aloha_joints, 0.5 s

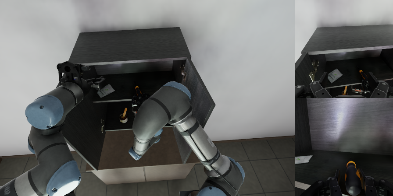R joints -46 -141 -118 75 64 2, 646 -14 363, 95 29 -7, 29 -96 0, 44. L joints 34 -127 127 -143 -49 -27, 458 160 699, 88 -12 -45, -14 -99 0, 88. Camera -44 -53 1156, 63 -2 -78, -6 -100 -3
[0.601, -2.218, 2.223, -2.499, -0.852, -0.469, 1.00, -0.811, -2.468, -2.064, 1.304, 1.113, 0.037, 0.51]

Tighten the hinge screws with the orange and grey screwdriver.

[0.601, -2.218, 2.223, -2.499, -0.852, -0.469, 1.00, -0.804, -2.476, -2.044, 1.290, 1.055, 0.041, 0.15]
